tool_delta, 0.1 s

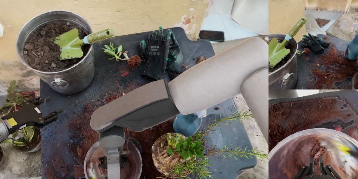R -64 807 123, -5 98 -19, -100 -5 -3, 13. L -240 656 274, 63 48 61, 69 0 -72, 48. Camera 860, 0 89 45, 100 0 0

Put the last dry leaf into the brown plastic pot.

R499499523500502501499 L500500500500500500501
